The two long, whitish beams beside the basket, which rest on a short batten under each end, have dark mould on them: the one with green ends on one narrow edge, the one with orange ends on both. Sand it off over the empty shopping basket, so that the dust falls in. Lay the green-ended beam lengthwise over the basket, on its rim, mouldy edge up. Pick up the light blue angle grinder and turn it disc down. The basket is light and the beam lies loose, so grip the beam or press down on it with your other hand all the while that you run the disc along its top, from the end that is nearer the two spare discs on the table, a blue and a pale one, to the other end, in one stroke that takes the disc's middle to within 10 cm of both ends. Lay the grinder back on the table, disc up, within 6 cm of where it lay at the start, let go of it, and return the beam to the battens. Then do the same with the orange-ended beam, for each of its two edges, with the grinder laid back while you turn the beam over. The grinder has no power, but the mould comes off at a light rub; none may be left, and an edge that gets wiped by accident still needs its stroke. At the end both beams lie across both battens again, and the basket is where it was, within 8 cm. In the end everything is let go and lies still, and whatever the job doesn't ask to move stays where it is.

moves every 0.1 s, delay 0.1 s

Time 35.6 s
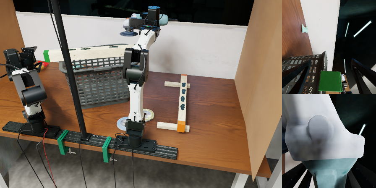C534 R499595570471505595502400506061 L358635545528500596498400501089

R498491495 L523500494500510500500
R499493497 L531499491500513500500
R500496499 L536499490500515500500
R501499501 L531499491500514500500
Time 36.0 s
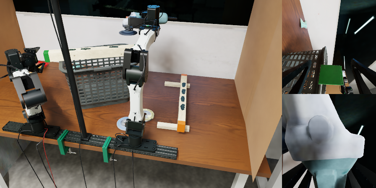C534 R498593569469503595501400503061 L364635543536500593497400501089

R502500502 L524500493500512500500
R502500502 L515500496500508500500
R502500502 L510501498500505500500
R502501502 L507500499
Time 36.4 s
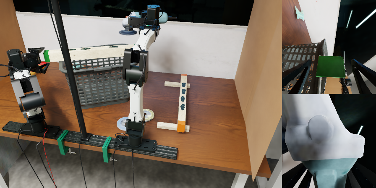C534 R498592568469502595501400503061 L370635541545500589498400501089

R502502502 L505500499
R502504503 L505500500500502500460
R502504503 L504500500500502500460
R502504503 L503500500500501500460
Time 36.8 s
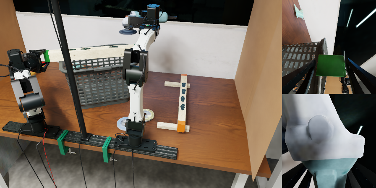C534 R498592568469502595501400502061 L371635541546500589498400501061

R502504503 L502500500500501500460
R502504502 L502500500500501500460
R501503502 L502500500500501500460
R501504502
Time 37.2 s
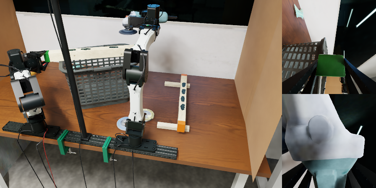C534 R498592568469502595501400502061 L371635541546500589498400501053

R500503502
R500504502
R500503502
R500503502
R500503502
R500503502
R500503502
R500503502
R500503502
R500503502
R500503502
R500503502
R501507501
R501512501500500500490
R501525500501500500490
R502542499501500500490
R502558497496500502490
R502558495494500503490
